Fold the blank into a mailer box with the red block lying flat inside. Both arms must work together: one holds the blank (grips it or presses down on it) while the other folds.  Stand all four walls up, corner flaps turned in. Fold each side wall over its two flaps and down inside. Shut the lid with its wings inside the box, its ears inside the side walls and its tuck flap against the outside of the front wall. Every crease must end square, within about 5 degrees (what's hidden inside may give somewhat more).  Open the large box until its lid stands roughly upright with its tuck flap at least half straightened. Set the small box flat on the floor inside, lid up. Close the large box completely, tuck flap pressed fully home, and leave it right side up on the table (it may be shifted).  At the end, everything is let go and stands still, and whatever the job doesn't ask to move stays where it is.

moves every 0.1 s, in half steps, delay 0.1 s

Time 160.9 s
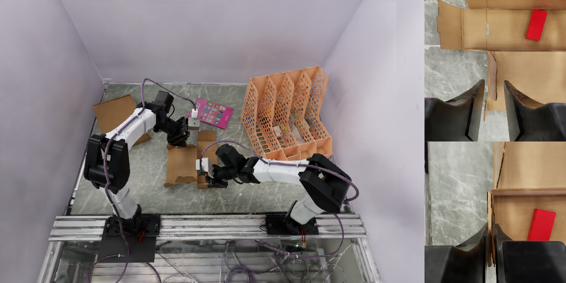C558 R504724334428569498498500600007 L483704373568573501502499400029

L495492510
L494500506
L494500506
L495500510
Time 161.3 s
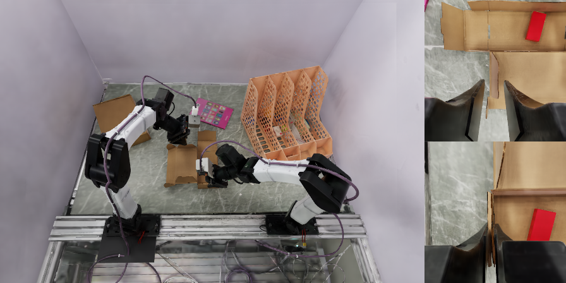C558 R504724334428569498498500600007 L483703373568574500502498400029

L495500510
L495500510
L495498506
L497498503
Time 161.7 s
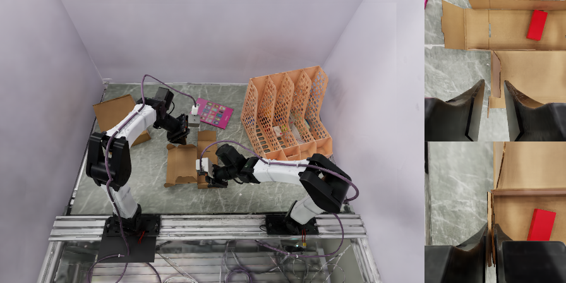C558 R504724334428569498498500600007 L483703374567574499502497400029

hold
hold
hold
L507502510500500513470
